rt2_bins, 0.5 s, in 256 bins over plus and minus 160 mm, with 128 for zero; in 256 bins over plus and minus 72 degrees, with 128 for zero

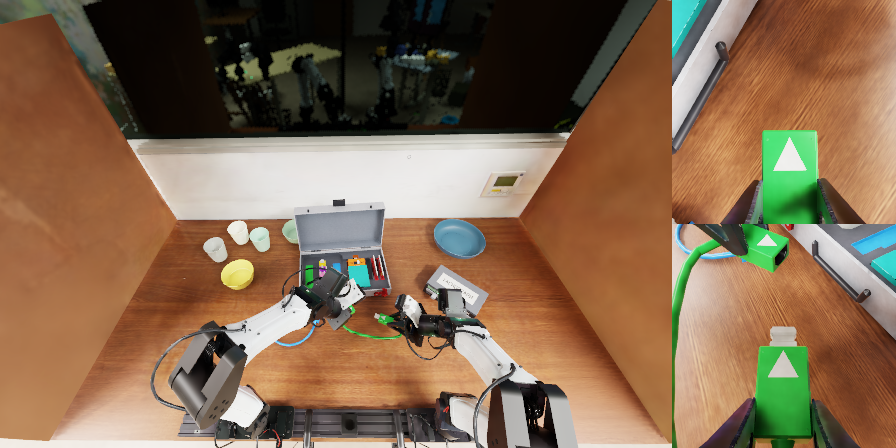R 239 -131 100, 31 78 -55, 91 -41 -7, 24. L 270 12 97, 27 -40 -87, -83 -56 0, 24. Camera -75 20 878, 68 2 -74, 1 -100 -2

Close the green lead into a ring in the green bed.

0 130 142 134 128 128 131 255 133 132 142 128 129 75 255
